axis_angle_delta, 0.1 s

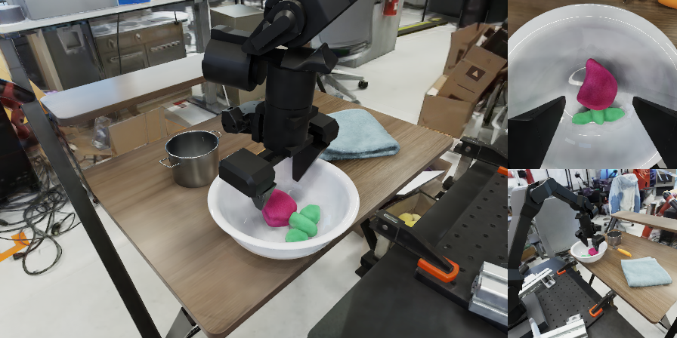R 418 189 65, 9 1 -100, 12 -99 0, 82. Camera 138 465 380, 63 -52 -58, -65 -76 -3

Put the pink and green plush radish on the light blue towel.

position: 0.4 0.1 -2.8; rotation: -0.85 -0.43 0.30 0.2; gripper: 8.1
